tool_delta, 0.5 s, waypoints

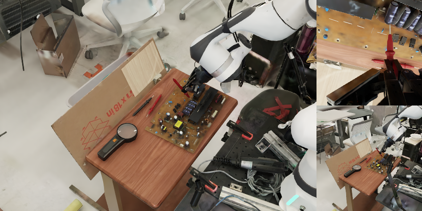R 112 1074 947, -52 85 10, -18 0 -98, 9. Camera 1165, 0 78 63, 100 0 0

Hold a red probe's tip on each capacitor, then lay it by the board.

R504504502500501500491
